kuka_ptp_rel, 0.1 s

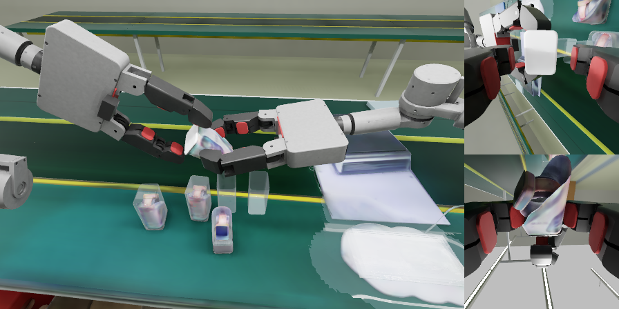R joints 7 60 -8 -76 -4 -44 -84, 535 62 269, 1 98 -18, -100 1 1, 45. L joints -160 -81 103 -85 -84 109 118, 534 95 291, 1 -81 -58, 5 58 -81, 106. Torso joints 413. Base. Head 0 42. Camera 134 2 602, 74 0 -67, 0 -100 -1

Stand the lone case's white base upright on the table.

R: PTP_REL {A1 0.45, A2 -0.34, A3 -0.54, A4 -0.05, A5 0.02, A6 -0.60, A7 0.81}
R: GRIP(35.0)
L: PTP_REL {A1 -0.79, A2 1.09, A3 -0.80, A4 1.18, A5 -0.81, A6 0.98, A7 0.80}
